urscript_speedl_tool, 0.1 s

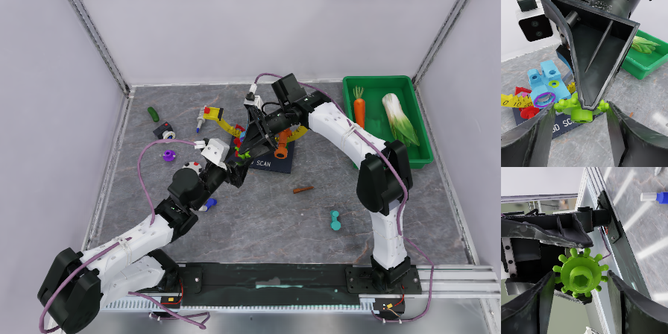R -43 711 435, -89 32 -32, 26 94 21, 53. L -52 709 429, 63 -5 78, 77 -7 -63, 53. Camera 948, -4 88 48, 100 4 0

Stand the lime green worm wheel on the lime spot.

speedl(in_tool([0.009, 0.014, 0.000, -0.09, 0.05, 0.00]), a=5) # right
rq_move(133) # right
speedl(in_tool([0.006, -0.005, -0.003, -0.01, 0.04, -0.04]), a=5) # left
rq_move(137) # left
